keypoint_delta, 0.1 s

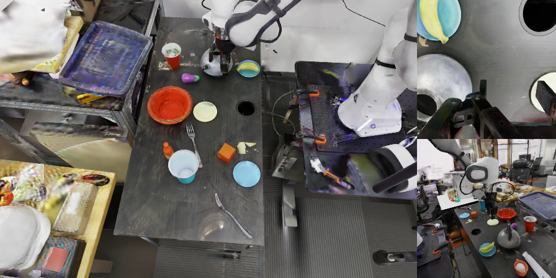R 60 798 701, 7 100 -2, -14 -1 -99, 60. Camera 943, -1 90 45, 100 1 0

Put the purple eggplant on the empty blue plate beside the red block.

R400490517530493498517501510
